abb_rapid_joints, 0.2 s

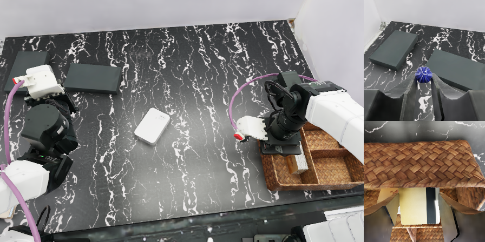R joints 9 91 60 -60 0 -82, 264 -300 70, -1 -1 -100, 100 2 -1, 54. L joints -17 77 23 54 -39 1, 374 302 171, 93 37 -2, 37 -93 -1, 19. Camera 3 18 708, 46 -6 -89, -2 -100 6
T_ROB_R: MoveAbsJ [9.0,90.6,60.1,-60.1,-0.5,-82.3], vmax, fine, tool0;
T_ROB_R: g_MoveTo 53.8;
T_ROB_L: MoveAbsJ [-17.2,77.0,22.9,54.1,-38.6,0.9], vmax, fine, tool0;
T_ROB_L: g_MoveTo 19.0;

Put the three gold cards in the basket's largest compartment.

T_ROB_R: MoveAbsJ [9.4,92.0,60.2,-58.2,-0.4,-82.0], vmax, fine, tool0;
T_ROB_R: g_MoveTo 68.8;
T_ROB_L: MoveAbsJ [-17.0,81.3,20.7,60.9,-38.0,0.7], vmax, fine, tool0;
T_ROB_L: g_MoveTo 0.0;
